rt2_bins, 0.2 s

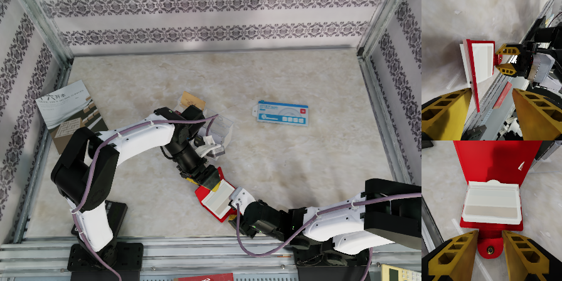R 119 -60 16, 46 56 -69, 77 -63 1, 37. L 173 23 93, -46 -49 -74, -50 -55 67, 61. Camera -159 -12 942, 49 2 -87, -1 -100 -4

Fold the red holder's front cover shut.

0 129 127 128 127 127 128 182 125 125 125 128 127 128 101
